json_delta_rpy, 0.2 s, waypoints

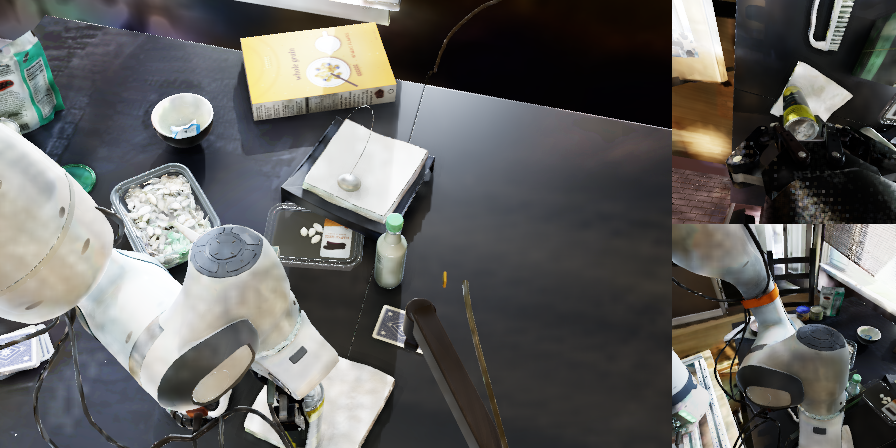R 289 -329 137, 0 -17 -98, 100 9 -1, 56. Camera -89 -400 1037, 59 4 -80, 7 -100 0

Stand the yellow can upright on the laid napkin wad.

{"arm": {"position": {"x": 4.9, "y": -15.8, "z": 0.0}, "rotation": {"roll": -2.0, "pitch": -0.7, "yaw": 0.0}, "grip": 0.19}}
